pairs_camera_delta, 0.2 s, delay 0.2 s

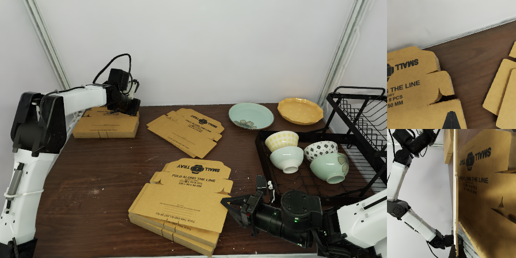R 82 185 593, -80 -16 57, 23 79 56, 2. L -254 -84 982, 9 12 99, 96 25 -11, 0. Camera 654, -2 -76 -65

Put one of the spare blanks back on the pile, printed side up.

R: position x=+5 y=+22 z=+18 rotation rx=-3.8 ry=+6.9 rz=-7.2 grip=+31
